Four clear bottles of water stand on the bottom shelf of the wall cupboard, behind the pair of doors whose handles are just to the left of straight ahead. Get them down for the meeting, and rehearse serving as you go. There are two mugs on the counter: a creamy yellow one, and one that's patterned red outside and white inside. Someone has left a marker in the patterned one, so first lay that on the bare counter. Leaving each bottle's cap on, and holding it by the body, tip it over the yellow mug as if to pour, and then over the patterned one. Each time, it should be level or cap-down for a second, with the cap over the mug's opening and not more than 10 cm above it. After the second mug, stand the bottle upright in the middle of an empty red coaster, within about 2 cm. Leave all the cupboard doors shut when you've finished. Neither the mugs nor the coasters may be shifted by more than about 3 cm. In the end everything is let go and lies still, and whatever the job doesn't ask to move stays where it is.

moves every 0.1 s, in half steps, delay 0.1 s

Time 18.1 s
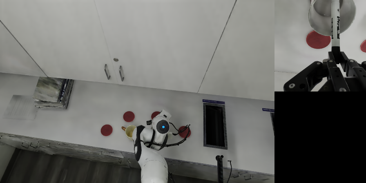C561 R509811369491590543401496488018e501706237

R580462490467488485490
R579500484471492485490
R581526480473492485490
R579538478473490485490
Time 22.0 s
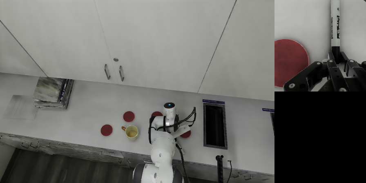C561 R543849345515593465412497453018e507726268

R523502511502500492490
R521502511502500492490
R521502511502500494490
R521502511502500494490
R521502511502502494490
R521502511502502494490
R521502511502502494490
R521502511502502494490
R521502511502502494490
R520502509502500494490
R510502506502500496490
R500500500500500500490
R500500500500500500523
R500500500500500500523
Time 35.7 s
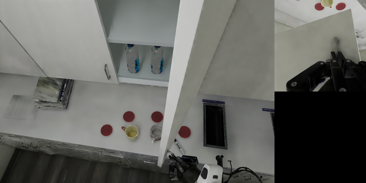C561 R522702287457562565416498446009e520732151

R579494476504490498492
R573494481504492498492
R563494487504492498492
R556494492504492496492
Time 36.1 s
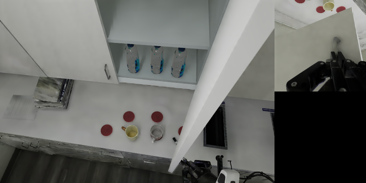C561 R533702282455562564417497444008e523733152

R550494494504492496492
R542494496504492496492
R536494498504492496492
R530494501504494498492
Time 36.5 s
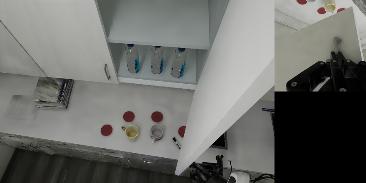C561 R539702280454562564418498443009e526733153

R528494501502494498492
R526496501502494498492
R528496501502494496492
R522496503502494496492
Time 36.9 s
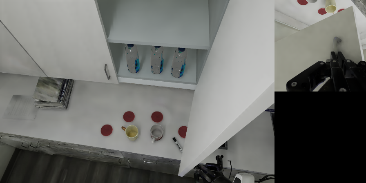C561 R542702279454562564418498443009e527733153

R518496503504494496492
R512496505504494498492
R508496506504494498492
R506496506504494498492
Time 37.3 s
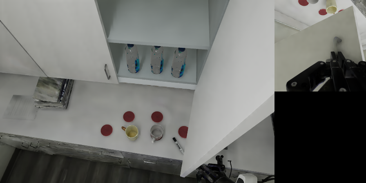C561 R544702279454562564418498443009e527733154

R506496506504494498492
R504496506504494498492
R502496508502494498492
R498496508
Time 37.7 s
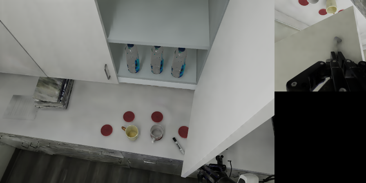C561 R545702279453562563419499441009e528733154

R496496508
R496496508
R496496508
R496496508
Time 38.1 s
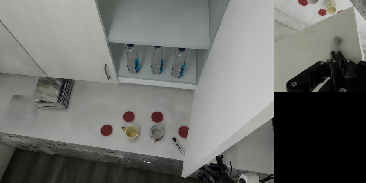C561 R545702279453562563420499440009e529733155

R496496508
R496496508502500500518
R496496508502500500518
R496496508502500500517
R494502500498500500509
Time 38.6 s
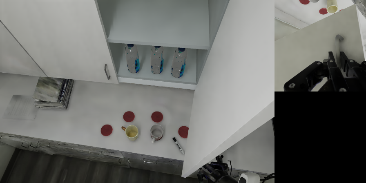C561 R545701280453561564420500440022e529732155

R494506492
R495506488
R495504488
R495504488
R495504488
R495506488
R495506488
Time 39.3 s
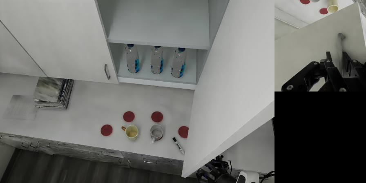C561 R545701281453562563420500441026e529732156

R505490478502508504500
R514476465506516506500
R513456437512530507500
R510438413516538509500
